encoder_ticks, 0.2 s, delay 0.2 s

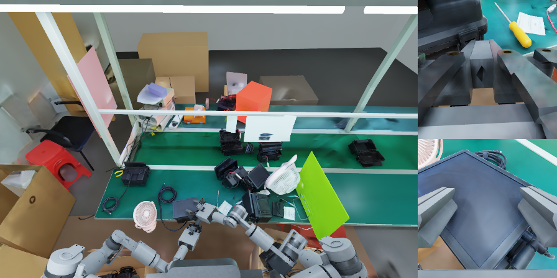R joints 126 -93 -119 -75 19 46 -3, 489 81 145, 55 62 -56, 78 -63 6, 63. L joints 49 87 20 -81 27 81 -119, 421 38 73, 82 -33 -46, -38 -93 0, 0. Camera -114 -7 1389, 69 -2 -73, -4 -100 0
3481,992,693,1195,2269,2567,2019,63,2603,3038,2278,1127,2351,2968,691,0

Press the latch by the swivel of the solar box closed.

3486,995,698,1181,2278,2594,2022,62,2626,3064,2268,1122,2345,3033,696,0
